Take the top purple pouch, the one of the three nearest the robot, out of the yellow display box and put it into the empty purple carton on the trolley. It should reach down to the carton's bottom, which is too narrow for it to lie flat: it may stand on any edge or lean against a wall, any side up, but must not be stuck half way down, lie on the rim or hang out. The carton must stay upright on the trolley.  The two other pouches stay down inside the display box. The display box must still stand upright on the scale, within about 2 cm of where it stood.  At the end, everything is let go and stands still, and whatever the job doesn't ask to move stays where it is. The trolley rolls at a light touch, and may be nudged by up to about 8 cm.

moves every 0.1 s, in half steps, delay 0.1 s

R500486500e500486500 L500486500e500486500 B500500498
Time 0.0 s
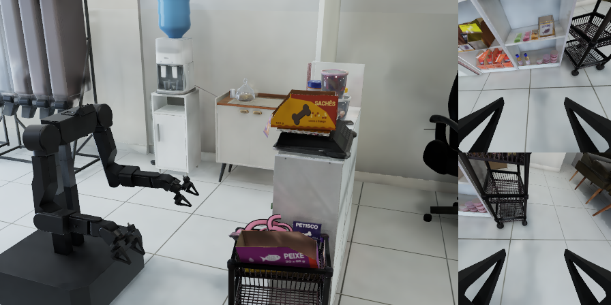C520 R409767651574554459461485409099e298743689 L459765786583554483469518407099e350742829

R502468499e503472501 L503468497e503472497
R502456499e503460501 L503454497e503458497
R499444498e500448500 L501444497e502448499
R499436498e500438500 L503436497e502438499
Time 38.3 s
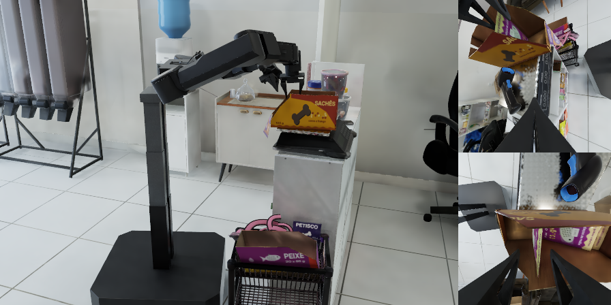C520 R573611718509600503598491483051e519544661 L561615771530568432419555519000e505596862

R518512501498504502500
R516500501
R516494503
R512492502
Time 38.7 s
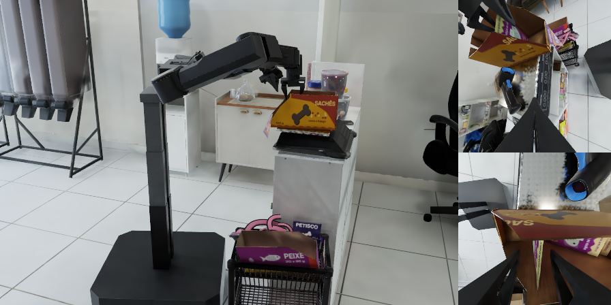C520 R573615719506600500598494484051e521546663 L561615771530568432419555519000e505596862

R512492502
R512492502
R512492502
R510492502
R506494504
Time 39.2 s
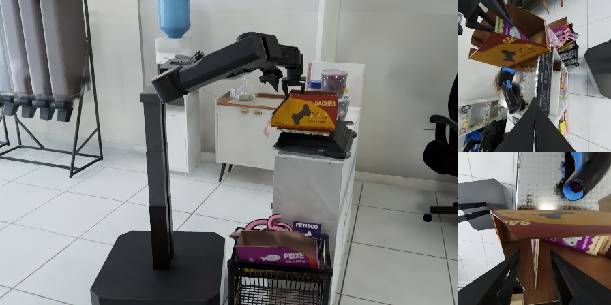C520 R574615718507600501598493482051e521546663 L561615771530568432419555519000e505596862

R502496504
R500496504
R500496502
R500496502
R500496502
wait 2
R500498500500500500460
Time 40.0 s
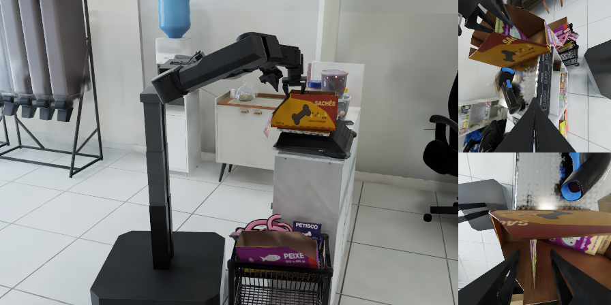C520 R575615718507600501598493482051e521546664 L561615771530568432419555519000e505596862

R500498500500500500460
R500498502500500500472
R500496502500500500492
hold
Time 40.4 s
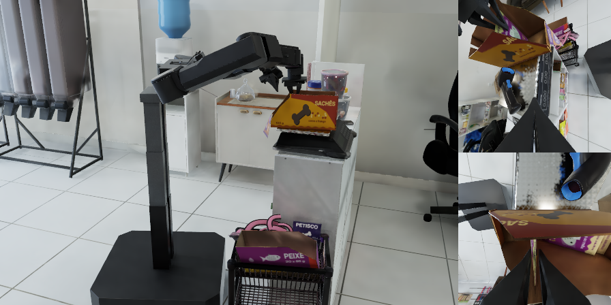C520 R575615718507600500598493482012e521546664 L561615771530568432419555519000e505596862

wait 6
R500482500
R500466500
R466452509502500494500
R435436517504498490500
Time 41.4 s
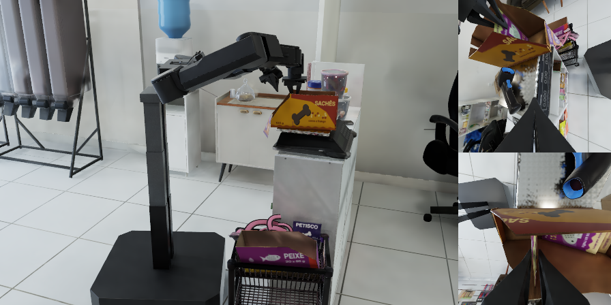C520 R574613718506600500598494480011e520545663 L561615771530568432419555519000e505596862

R383430525504490490500
R367440519504494488500
R352450510502492490500
R350454504502494492500
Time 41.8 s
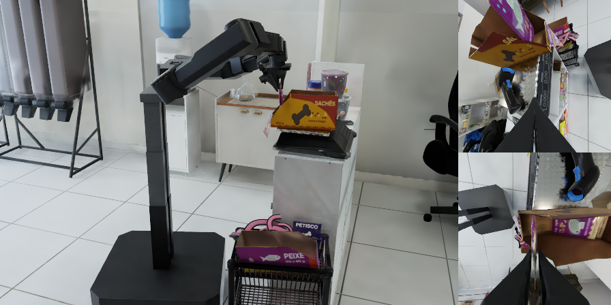C520 R556600723514599502597487478011e509534657 L561615771530568433419555519000e505596862

R394490440506516500500
R437522382508538506500
R462544347511552514500
R464556343509554516500e437574364
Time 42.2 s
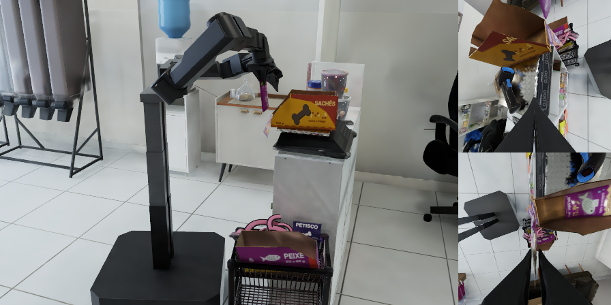C520 R540598711515599506591488460011e494531642 L561615771530568433419555519000e505596862

R462560351509550516500e435590368
R467568359515548513500
R475588369513548514500
R481612371509546516500
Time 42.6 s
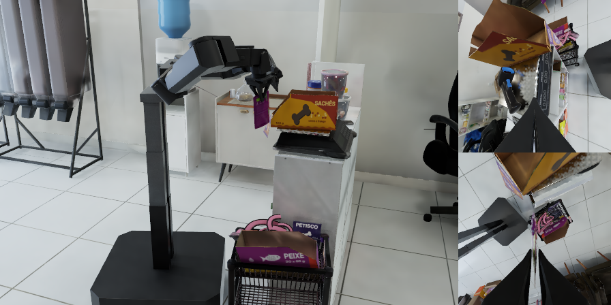C520 R536608681511599510569500428011e481547618 L561615771530568433419555519000e505596862

R486632382509542516500e455612430
R490638388509540516500e462614441
R494630396515540513500
R510612392510542506500
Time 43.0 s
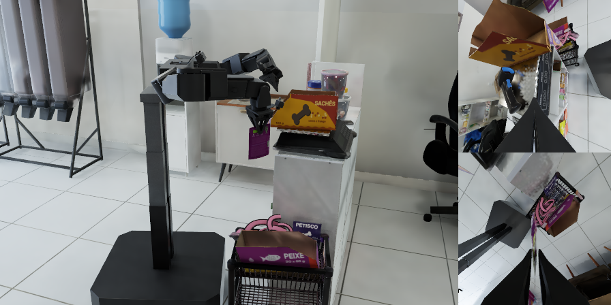C520 R534634658504599514545511411011e473567605 L561615771530568433419555519000e505596862

R508620384506544510500
R493640378507544516500e483562483
R491640376507544516500e491562486
R501622380508544510500
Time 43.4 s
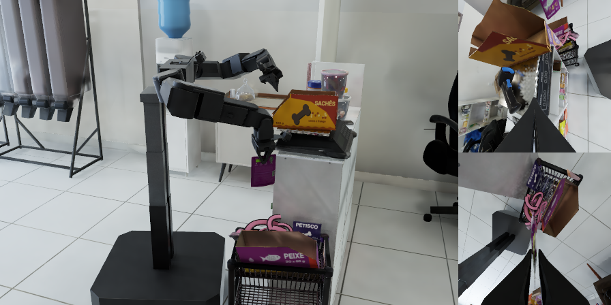C520 R536659638503598519519518403011e469577602 L561615771530567433419555519000e505596862

R514594391506540506500
R510588398502536506500
R501580422500526508500
R493570436498520510500e524534505
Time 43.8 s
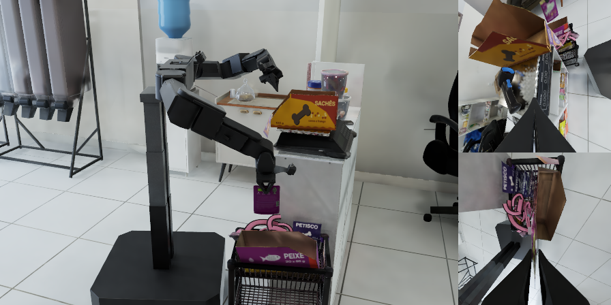C520 R538675620506597524494525403011e472584601 L561615771530568433419555519000e505596862

R490550456500514508500e512528502
R497526472502510502500
R512498490
R512494500
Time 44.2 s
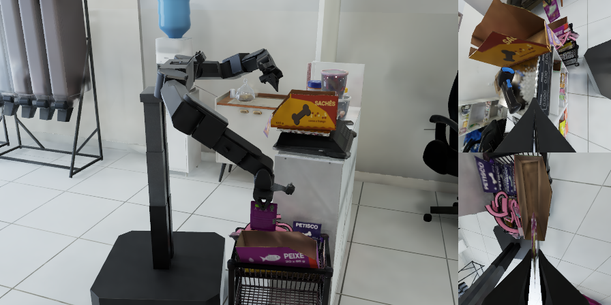C520 R536687610503597524482524405011e475589602 L561615771530567433419555519000e505596862

R508494506
R508494504
R508494504
R506494504
R504494502
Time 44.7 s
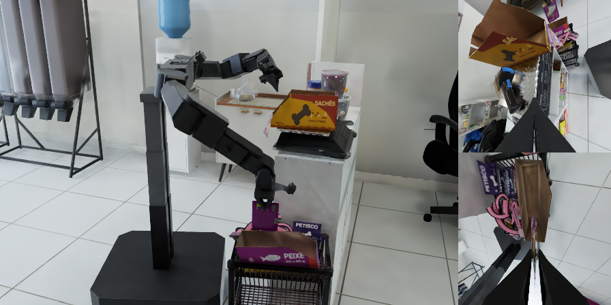C520 R537687610503597524482524405011e476589602 L561615771530567433419555519000e505596862

R502496502
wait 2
R504508504
R506520508
R511550514
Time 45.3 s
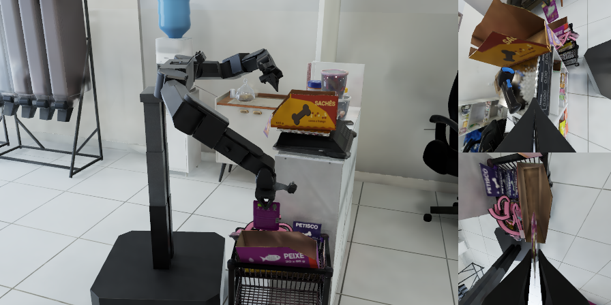C520 R538686611505597524483525405011e476589602 L561615771530567433419555519000e505596862

R511574518498498504500
R503592518496498506500
R497598518
R484604513498500506500e535568525
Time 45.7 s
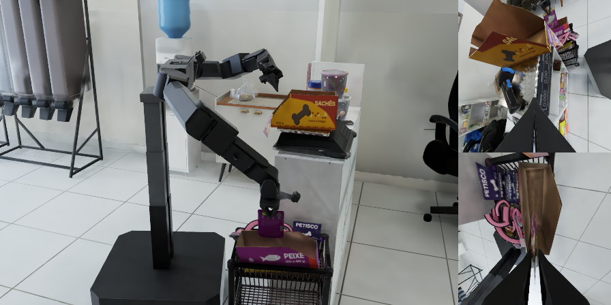C520 R543700616507597525484526405011e486597606 L561615771530567433419555519000e505596862

R484606511496500506500e529574527
R494594508
R504582512
R504566508
